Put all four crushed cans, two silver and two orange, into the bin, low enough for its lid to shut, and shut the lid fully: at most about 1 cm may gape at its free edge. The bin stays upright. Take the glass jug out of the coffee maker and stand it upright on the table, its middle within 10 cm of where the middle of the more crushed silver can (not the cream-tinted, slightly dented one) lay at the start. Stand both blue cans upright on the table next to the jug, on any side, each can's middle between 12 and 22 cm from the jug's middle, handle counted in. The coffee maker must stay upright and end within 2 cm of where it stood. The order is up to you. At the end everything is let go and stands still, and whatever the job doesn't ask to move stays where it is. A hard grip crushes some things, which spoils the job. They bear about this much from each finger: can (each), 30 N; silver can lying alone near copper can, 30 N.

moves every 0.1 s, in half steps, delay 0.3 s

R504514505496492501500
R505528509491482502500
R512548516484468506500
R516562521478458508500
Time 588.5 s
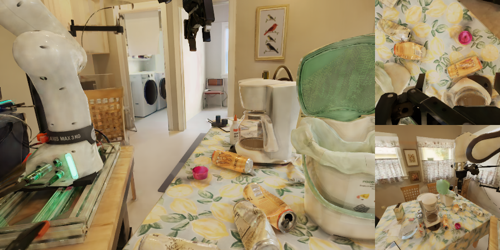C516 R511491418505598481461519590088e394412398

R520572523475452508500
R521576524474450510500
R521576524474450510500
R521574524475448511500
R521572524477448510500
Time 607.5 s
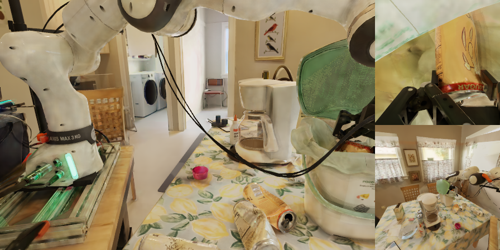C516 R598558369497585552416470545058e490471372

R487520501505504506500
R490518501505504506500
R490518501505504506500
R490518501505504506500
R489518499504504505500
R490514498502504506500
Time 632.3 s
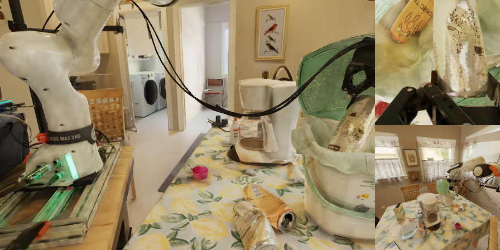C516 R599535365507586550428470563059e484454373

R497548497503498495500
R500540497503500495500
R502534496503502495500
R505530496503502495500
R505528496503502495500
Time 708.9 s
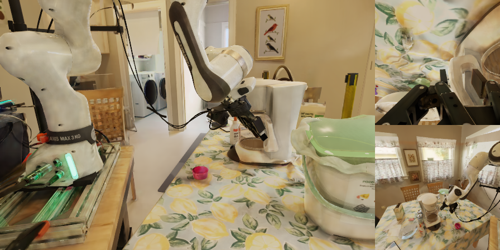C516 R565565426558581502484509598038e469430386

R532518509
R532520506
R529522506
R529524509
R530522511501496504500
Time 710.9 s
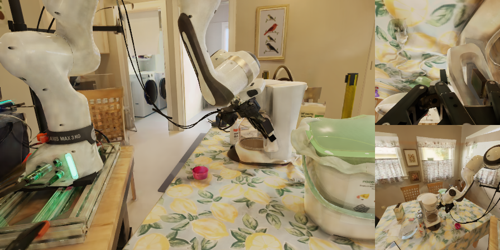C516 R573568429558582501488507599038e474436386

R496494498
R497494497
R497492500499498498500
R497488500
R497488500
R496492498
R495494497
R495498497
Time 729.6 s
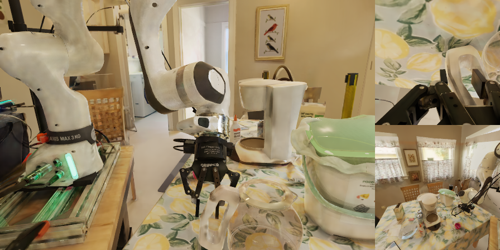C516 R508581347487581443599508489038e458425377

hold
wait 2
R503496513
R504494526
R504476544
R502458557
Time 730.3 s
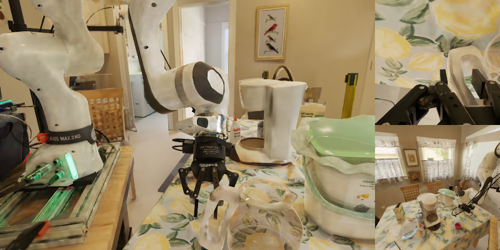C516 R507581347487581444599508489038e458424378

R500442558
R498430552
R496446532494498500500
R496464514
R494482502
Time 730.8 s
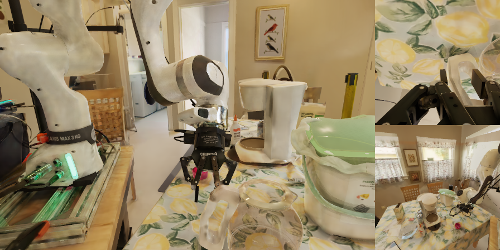C516 R508575357486582445599509488038e455422381

R496494498
hold
hold
hold
hold
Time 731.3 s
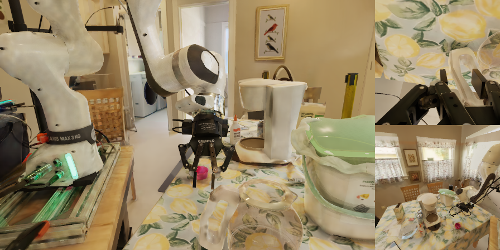C516 R507571359487581443599508489038e451419386

hold
hold
R503500497
R503500497
R504500499
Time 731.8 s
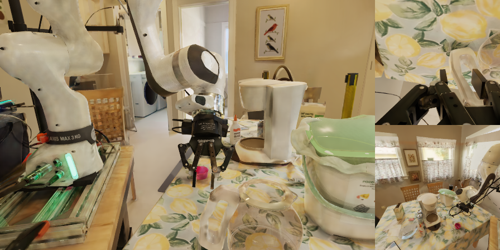C516 R507570359487581443599508489038e451419386

hold
hold
hold
hold
hold
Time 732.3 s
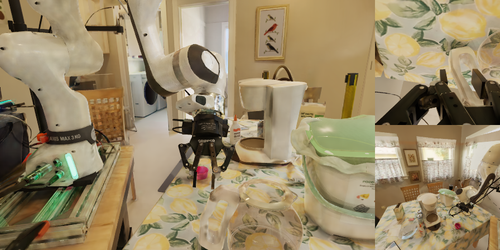C516 R507570359487581443599508489038e451419386

R509502529501494502540
R518502556503488500540
R526502581503484500540
R531502596503482500535
R530502598504482502526
R522504571501486502517
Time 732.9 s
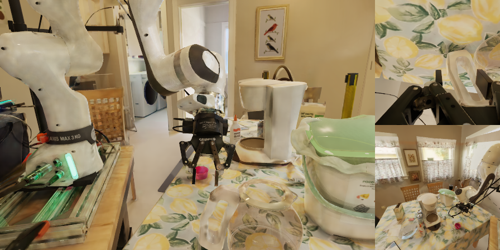C516 R509570364490582443599508493058e451418388

R522506568503486503508
R524510572503486503500
R528512584505484503500
R524512572504488505500
R525510574504486505500
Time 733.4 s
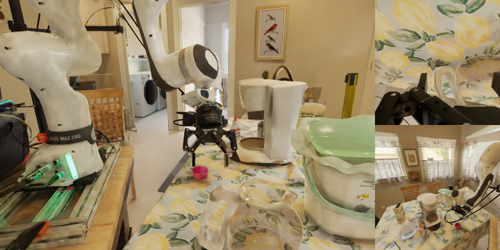C516 R514569380496582443600508504084e452419392

R526510578504484505500
R530510588505482503500
R524510572504486502500
R525510574504486502500
R526510578504486502500
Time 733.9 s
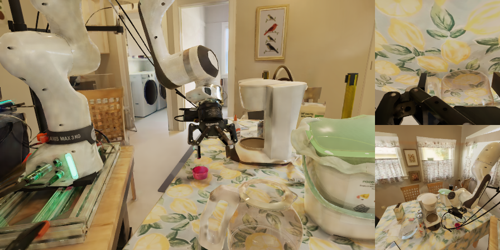C516 R519569394502583445599508515084e455420395

R531510587504484502500e533520519
R526510573504486502500e529518517
R526510575504486502500
R529510576503486500500
R533510583503484500500
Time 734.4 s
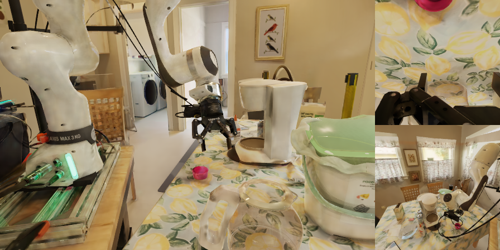C516 R523569409508585447597507525084e458422398

R528512568501486502500
R529510573503486503500
R533510577504486502500
R538508589503484500500
R532510573503486500500
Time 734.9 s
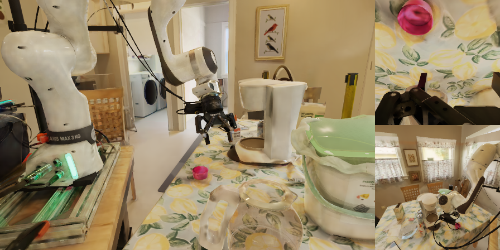C516 R528569423513585449594506534084e461424402

R535508576503486500500
R539508578503486500500
R545506585503484500500
R539506569503488500500
R544506571502488499500
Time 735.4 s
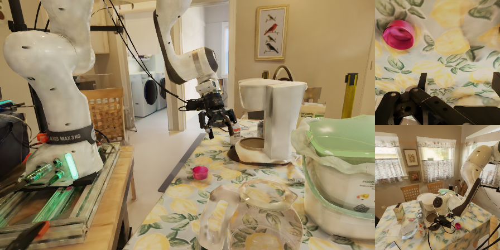C516 R533568437518586453591505542084e465427405

R549504574502488499500
R554502583502486499500
R547504568503490500500
R552504569503492500500e534538526
R558502569503492500500e536542529
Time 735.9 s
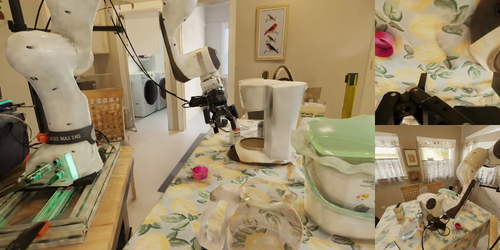C516 R539567450522587455587504549084e469431408

R564500577500492500500
R551502561
R553504563
R559502565503498503500
R568500571
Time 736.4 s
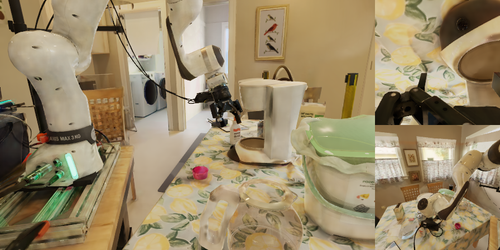C516 R548564463525587457584502554084e474436413

R557502556
R560504556
R564502561
R572500567
R560502556
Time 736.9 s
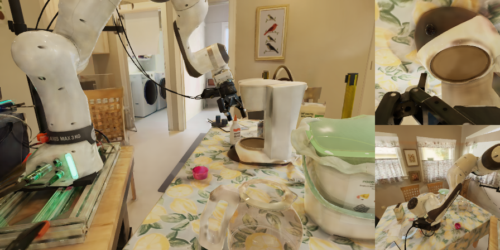C516 R557562474526587458583502556084e478443419

R563504559503500503500
R567502561
R572500561
R562502552
R561508542504500502500
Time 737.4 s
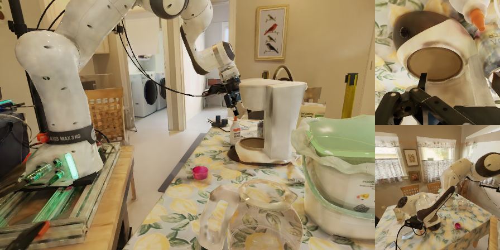C516 R566559485527587459582502557084e481451425

R557512532
R557514522
R553512518
R544512514503502500500
R537516505e506540522
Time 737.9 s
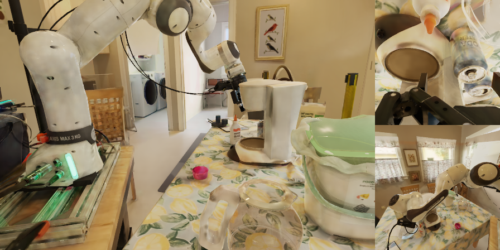C516 R575557493527588461581501558084e483460431

R530518495
R529518488
R529518488
R529518488
R525518492
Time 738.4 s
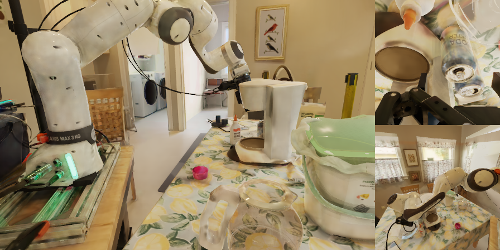C516 R580558494527588461581501558084e484465434

R522516494
R517516498
R516514497
R514514498
R514514498
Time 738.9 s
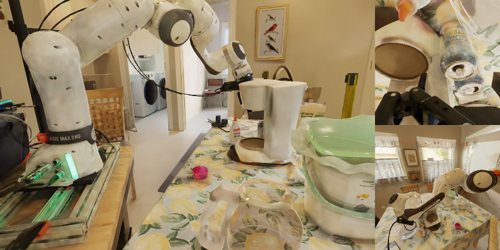C516 R582558492527588461581501558084e484466434

R513512499
R510510499
R506506500
hold
hold
hold
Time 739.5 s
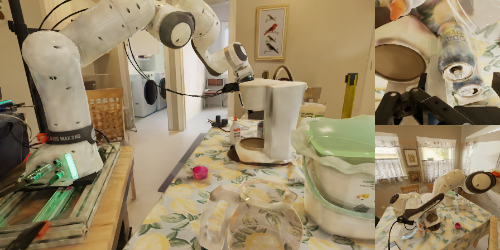C516 R583560492527588462582500558084e485468435

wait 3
R505512496
R512526489
R518546481500498500500
R524556476
R524550479
R523544480
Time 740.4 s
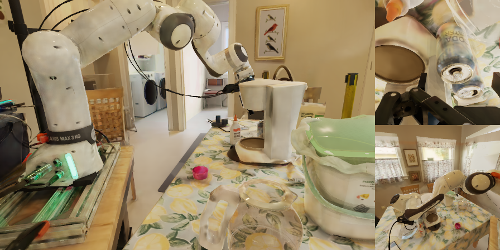C516 R584562492527589462581500558084e485470434

R521534484
R518528487
R518524487
R518518490
R518516490
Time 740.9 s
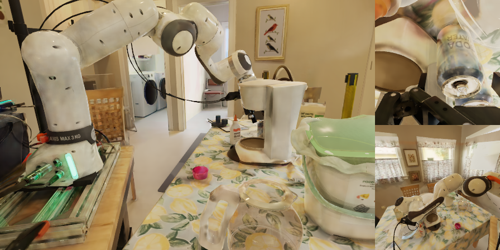C516 R586571488525589463582501558084e487474434

R516516488
R516516488
R516518488
R515514490
R513508491
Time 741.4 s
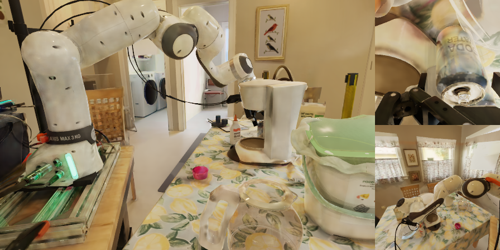C516 R587574487525589463582501558084e488476434

R513504494
R512502495
R512500495
R509502495
R507502496
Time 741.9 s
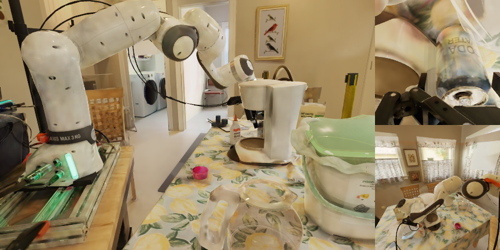C516 R588576486525589463582501558084e488477434

R504502499
hold
hold
hold
hold
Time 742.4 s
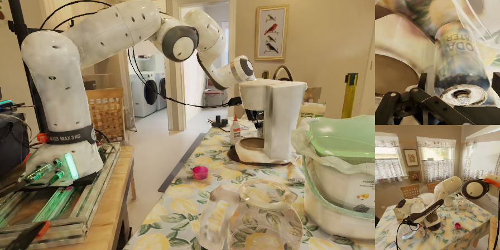C516 R589576486527588462581500559084e488478434

hold
R498500501500500500480
R498500501500500500480
R498500501500500500482
R498500501500500500492
hold
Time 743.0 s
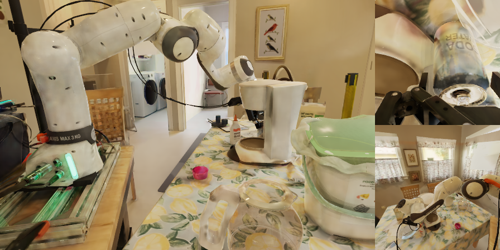C516 R590576486527588462581500559072e488478434

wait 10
R493492501
R487482503
R476464505
R464446505
R453424504
R442406500
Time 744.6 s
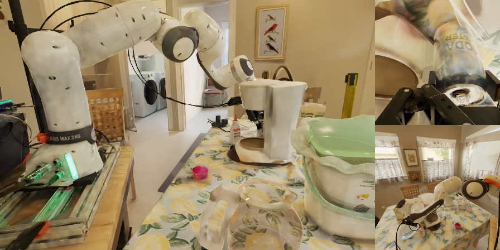C516 R589575487527589463581500559064e488476434

R441408493
R441416488
R452442481496504501500
R463466476497504503500
R470482475495504504500
